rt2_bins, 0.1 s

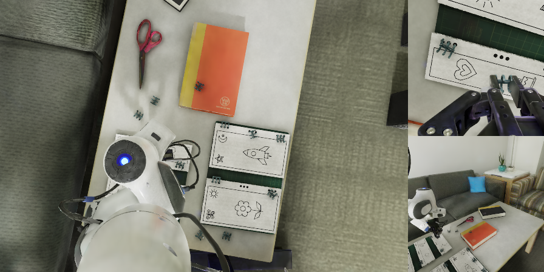R 490 210 76, -1 0 -100, -10 99 0, 20. Camera 506 109 965, 5 -5 -100, 0 -100 5

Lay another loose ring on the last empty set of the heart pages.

0 125 129 123 129 127 130 233
